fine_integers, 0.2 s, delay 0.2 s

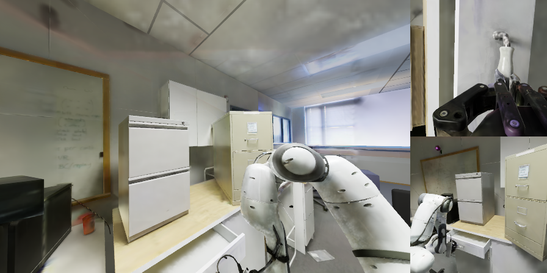R 470 185 -86, 90 -16 -40, -41 -4 -91, 12. Camera 46 496 545, 82 -58 2, -58 -82 -3
46989,18522,-8639,-15018,16012,-11495,1219

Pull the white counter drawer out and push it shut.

52809,19009,-8529,-14988,16168,-11289,26
